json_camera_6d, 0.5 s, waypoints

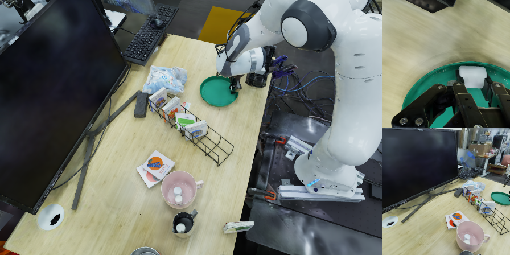R 198 -183 1225, 0 53 85, 14 84 -52, 27. Camera 972, 0 -52 -85
{"arm": {"position": [0.198, -0.183, 1.225], "rotation": [0.990, -0.117, 0.073, 0.138, 0.843, -0.520], "gripper": 0.027}}

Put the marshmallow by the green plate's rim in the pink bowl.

{"arm": {"position": [0.192, -0.197, 1.176], "rotation": [0.991, -0.121, 0.062, 0.135, 0.843, -0.520], "gripper": 0.027}}
